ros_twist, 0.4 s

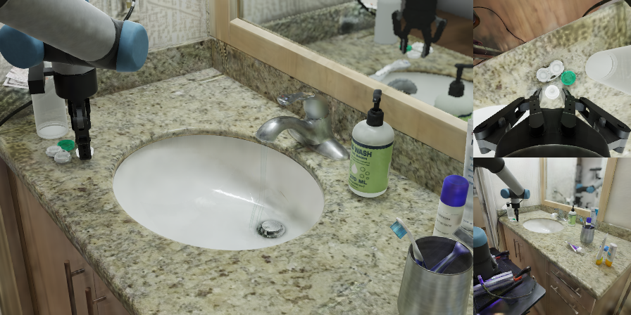R 486 423 21, 0 0 -100, 50 87 0, 44. Camera -71 -594 632, 59 64 -49, 73 -68 0

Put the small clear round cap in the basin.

twist: {linear: {x: 0.000, y: 0.000, z: 0.006}, angular: {x: 0.00, y: 0.00, z: 0.00}}
gripper: {position: 0.000}
